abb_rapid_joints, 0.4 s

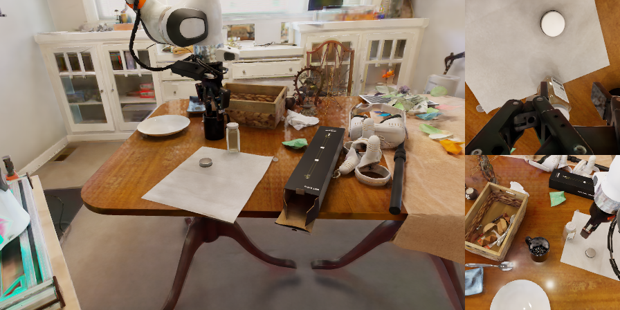R joints 11 23 -5 -116 7 143 -6, 606 71 157, 2 3 -100, -12 99 3, 50. Camera 135 -682 470, 51 72 -46, 80 -60 -4
MoveAbsJ [10.8,22.8,-4.6,-116.4,6.9,142.5,-5.7], vmax, fine, tool0;
g_MoveTo 50.2;

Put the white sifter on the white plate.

MoveAbsJ [11.5,35.5,-5.9,-96.9,5.5,133.9,-3.3], vmax, fine, tool0;
